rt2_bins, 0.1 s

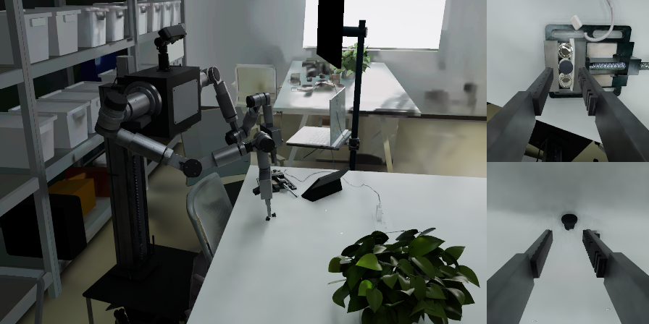R 457 -47 43, 10 8 -99, -30 95 5, 32. L 359 349 102, 13 5 -99, 61 -79 5, 26. Camera 940 -1679 870, -32 88 -34, 94 34 0

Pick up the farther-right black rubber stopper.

0 126 130 127 128 129 129 173 128 128 128 128 128 128 184
